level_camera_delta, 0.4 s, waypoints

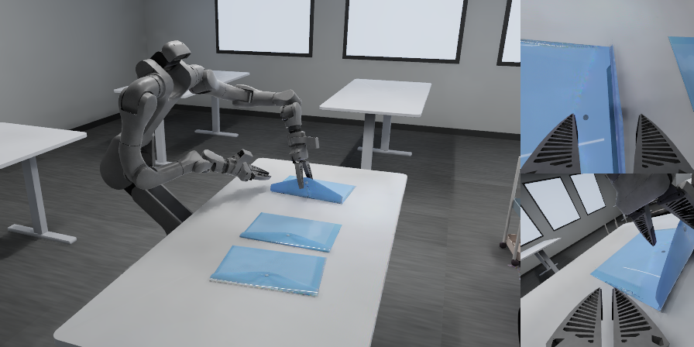R 32 786 2124, 78 38 49, 36 37 -86, 18. L 207 787 2010, 20 92 -34, -48 -21 -85, 102. Camera 838, 0 34 94, 100 0 0

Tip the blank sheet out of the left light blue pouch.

R487492501514508504501 L512486504492497510502
